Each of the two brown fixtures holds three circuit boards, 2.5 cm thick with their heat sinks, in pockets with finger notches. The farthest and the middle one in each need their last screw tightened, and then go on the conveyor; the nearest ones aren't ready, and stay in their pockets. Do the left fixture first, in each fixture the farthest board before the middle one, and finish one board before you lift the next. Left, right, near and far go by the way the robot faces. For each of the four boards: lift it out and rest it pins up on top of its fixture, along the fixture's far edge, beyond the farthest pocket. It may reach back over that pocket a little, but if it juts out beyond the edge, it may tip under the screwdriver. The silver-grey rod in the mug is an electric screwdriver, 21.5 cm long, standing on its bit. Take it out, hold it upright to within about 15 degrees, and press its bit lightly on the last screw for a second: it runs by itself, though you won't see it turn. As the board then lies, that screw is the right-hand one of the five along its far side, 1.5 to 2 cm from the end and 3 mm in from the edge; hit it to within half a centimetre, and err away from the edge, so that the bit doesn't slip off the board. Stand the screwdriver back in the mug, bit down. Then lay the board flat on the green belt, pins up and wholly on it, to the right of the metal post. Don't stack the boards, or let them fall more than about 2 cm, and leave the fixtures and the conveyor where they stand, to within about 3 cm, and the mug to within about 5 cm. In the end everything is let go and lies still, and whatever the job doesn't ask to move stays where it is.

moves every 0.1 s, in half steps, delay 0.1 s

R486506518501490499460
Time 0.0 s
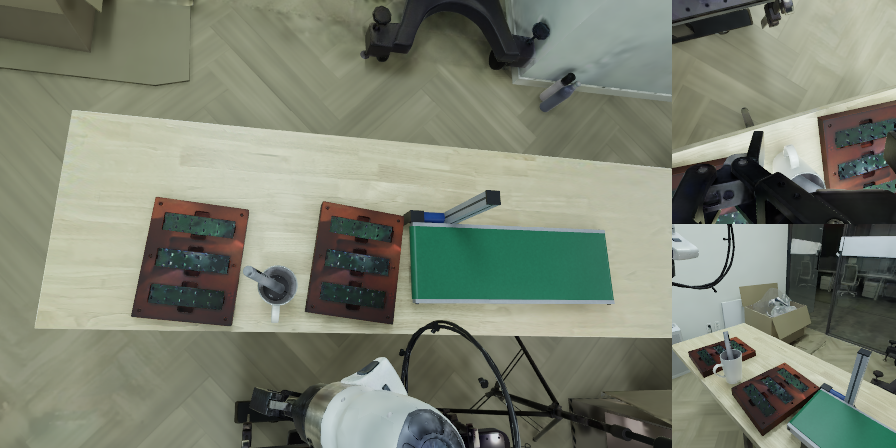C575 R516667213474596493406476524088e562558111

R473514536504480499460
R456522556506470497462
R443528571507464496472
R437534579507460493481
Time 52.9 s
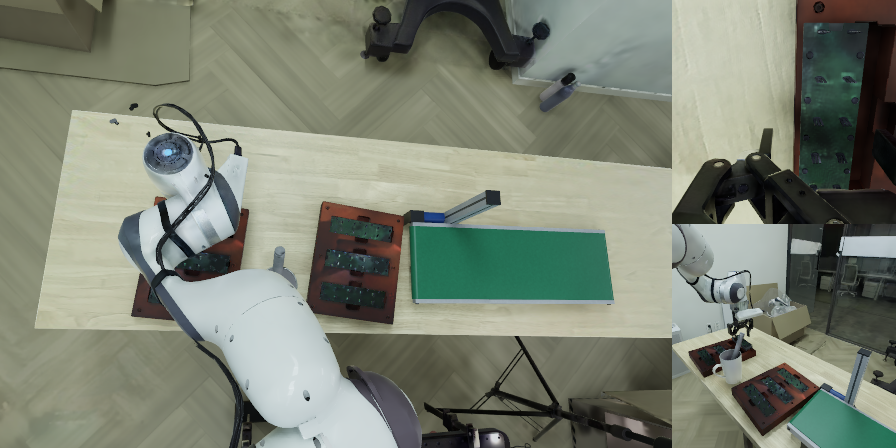C575 R469733304500600502490502400075e524619208

R505520490
R503518492
R505520490497500500500
R503520489
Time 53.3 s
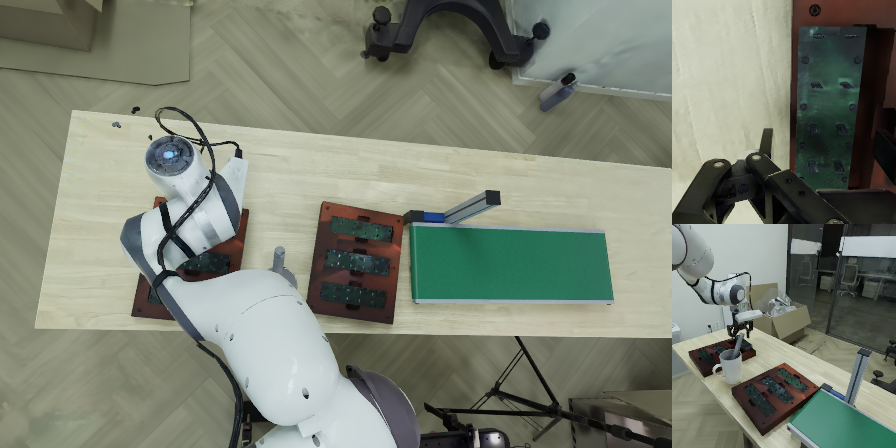C575 R469735303500600501490501400075e524620208

R503516492
R502512493
R500508494
R500506497500500500460
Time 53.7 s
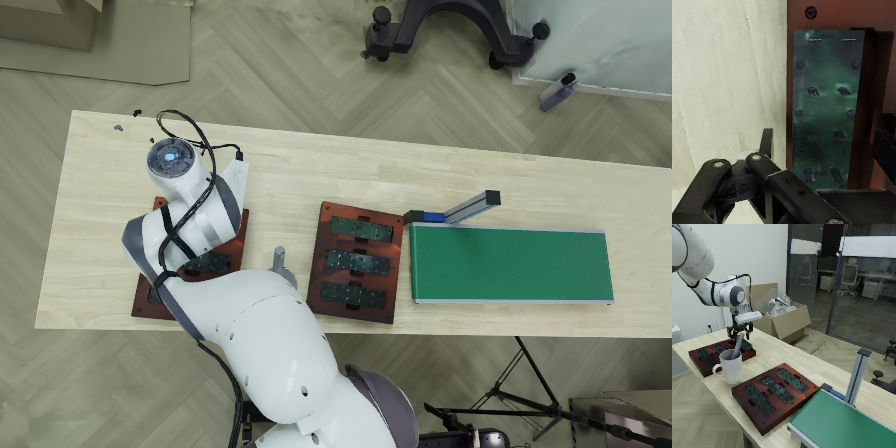C575 R469737302501600500490500400075e524620208

R500506497500500500460
R500506497500500500460
R500504497500500500460
R500504497500500500460
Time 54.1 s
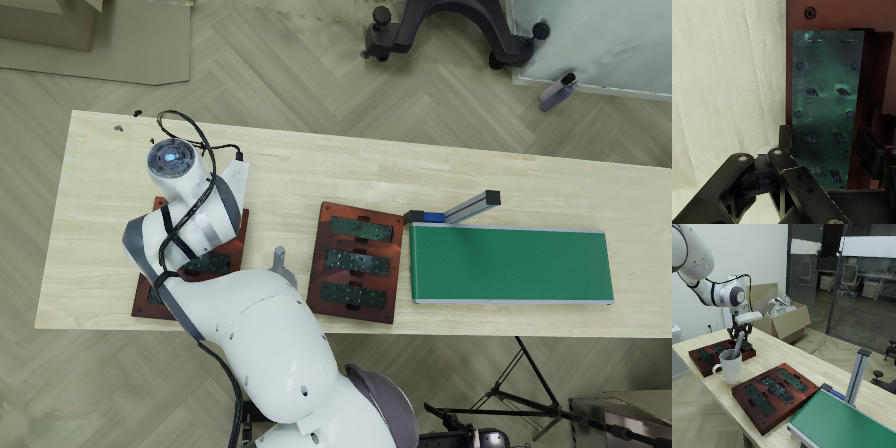C575 R469737302501600500490500400044e524620208

R500502497500500500460
R499502496497500500460
R499502496497500500460
R499502496497500500460
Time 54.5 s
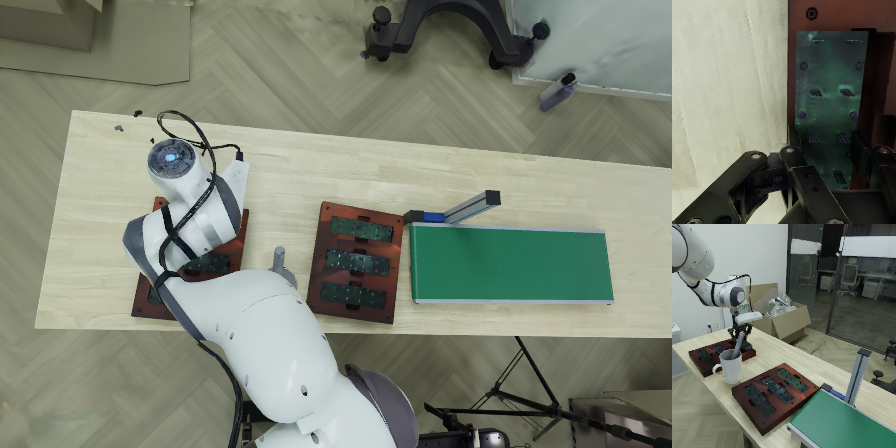C575 R469737302501600500490500400040e524620209

R499502496
R499502496
R499502496
R499502496
R499502496
R499502496
R499502496
R499502496
R499502496
R499502496
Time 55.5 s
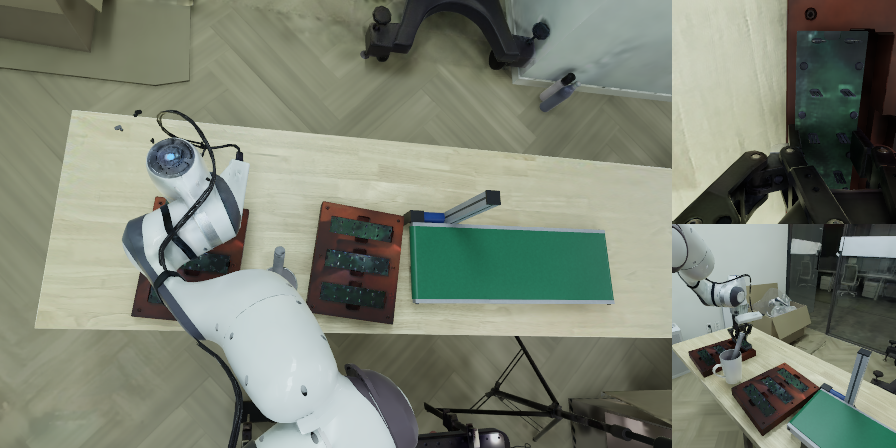C575 R470737302501600500490500400040e524621209

hold
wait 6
R499472499
R499442499
R511396498
